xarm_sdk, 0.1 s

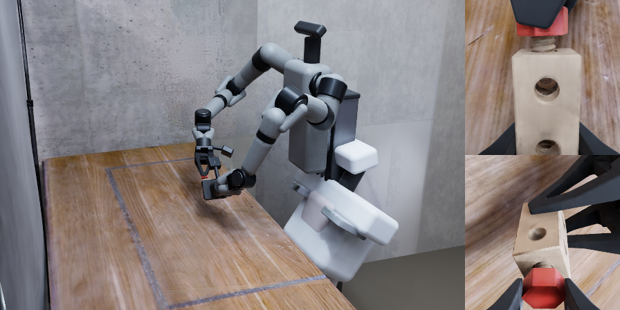R 411 15 110, 20 64 -74, 18 72 67, 23. L 411 68 60, 8 -85 -52, -100 -6 -7, 30. Camera 927 1693 824, -33 -88 -34, -94 35 0
right.set_servo_cartesian([410.7, 15.0, 109.8, 137.7, 1.7, 164.5])
right.set_gripper_position(220)
left.set_servo_cartesian([411.1, 67.9, 60.0, -172.4, -58.1, -93.3])
left.set_gripper_position(281)

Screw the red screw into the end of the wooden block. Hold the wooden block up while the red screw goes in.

right.set_servo_cartesian([408.7, 21.1, 102.8, 137.5, 1.6, 164.5])
right.set_gripper_position(0)
left.set_servo_cartesian([409.9, 67.1, 60.2, -172.6, -58.0, -93.4])
left.set_gripper_position(0)
